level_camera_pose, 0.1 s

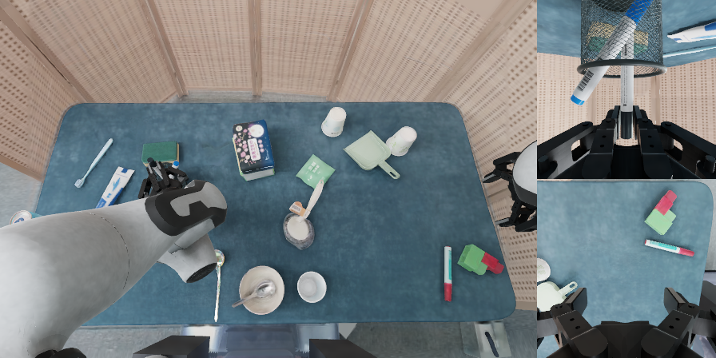R 481 579 176, 0 100 0, 2 0 -100, 85. L -294 710 301, -50 27 82, -85 -1 -52, 14. Camera 856, 1 93 36, 100 -1 0
R620645294500600500502500400085 L427678325450527582415499448014

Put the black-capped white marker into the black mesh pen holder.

L427677326450527582415499448004
